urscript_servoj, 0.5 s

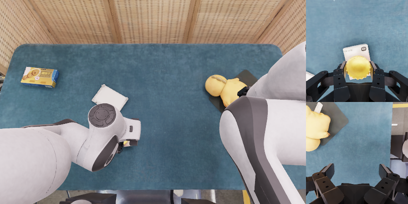R joints -1 -41 0 -154 -1 112 46, 327 -256 308, -1 -2 -100, -100 1 1, 85. L joints -16 -1 -7 -168 -2 167 22, 307 117 49, 0 0 -100, -100 -1 0, 43. Camera 166 -19 854, 36 2 -93, 5 -100 0
servoj([-0.0141, -0.7190, 0.0077, -2.6819, -0.0158, 1.9565, 0.7951]) # right
rq_move(0) # right
servoj([-0.2796, -0.0152, -0.1289, -2.9243, -0.0291, 2.9070, 0.3906]) # left
rq_move(125) # left

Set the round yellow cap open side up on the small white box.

servoj([-0.2764, 0.0121, -0.1289, -2.9224, -0.0111, 2.9333, 0.3767]) # left
rq_move(222) # left
